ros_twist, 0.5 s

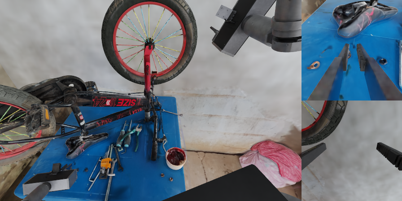R 583 -424 681, 94 -33 0, -12 -32 94, 92. L 600 249 57, 77 -15 -62, -20 -98 0, 14. Base. Head -19 38. Camera 135 -19 748, 74 -26 -62, -32 -95 0

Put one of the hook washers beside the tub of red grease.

right_twist: {linear: {x: 0.000, y: 0.000, z: 0.000}, angular: {x: 0.00, y: 0.00, z: 0.00}}
right_gripper: {position: 0.092}
left_twist: {linear: {x: -0.001, y: 0.024, z: -0.017}, angular: {x: -0.01, y: -0.01, z: -0.03}}
left_gripper: {position: 0.040}
cmd_vel: {linear: {x: 0.000, y: 0.000}, angular: {z: 0.000}}
head: {pan: 0.00, tilt: 0.00}
